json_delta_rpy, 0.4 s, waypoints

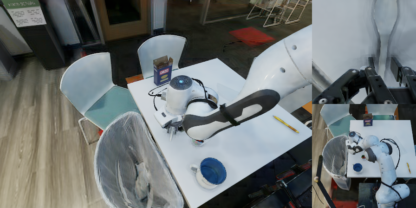R 600 312 17, 7 -5 -100, -63 -78 0, 32. Camera 286 562 672, 59 -29 -76, -43 -90 2

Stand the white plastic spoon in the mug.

{"arm": {"position": {"x": 0.0, "y": -0.6, "z": 0.1}, "rotation": {"roll": -0.1, "pitch": 0.1, "yaw": -0.1}, "grip": 0.00}}
